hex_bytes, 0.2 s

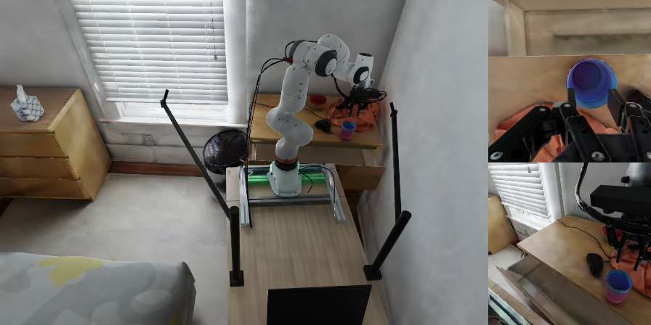R 629 1123 1523, 3 99 -12, -99 4 12, 39. Camera 1310, 0 71 71, 100 0 0

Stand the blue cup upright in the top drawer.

8007F87FF7FC7FC8088FF
